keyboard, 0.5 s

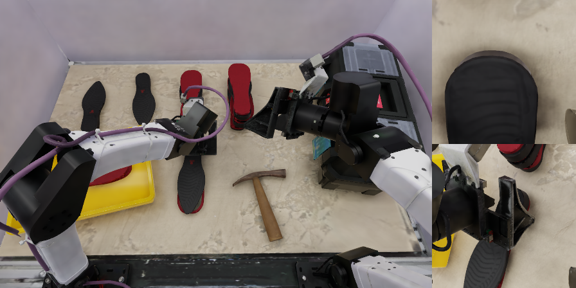R 107 465 316, -70 42 58, 70 58 42, 90. L -69 663 360, -1 81 59, 100 0 1, 90. Camera 694, 0 87 49, 100 0 0

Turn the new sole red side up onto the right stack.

L> x77
